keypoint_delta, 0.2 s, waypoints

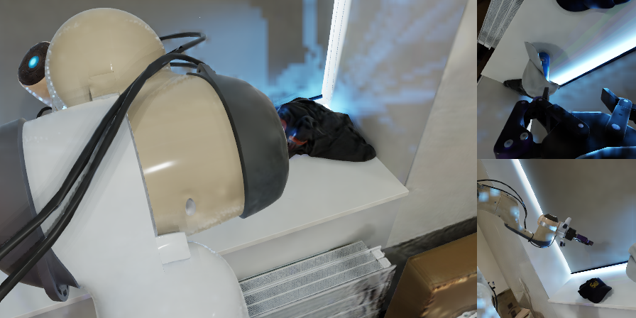R -198 602 765, 26 80 54, -92 3 40, 88. Camera 907, 0 66 75, 100 0 0

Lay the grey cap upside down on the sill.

R519504506514484504523480523
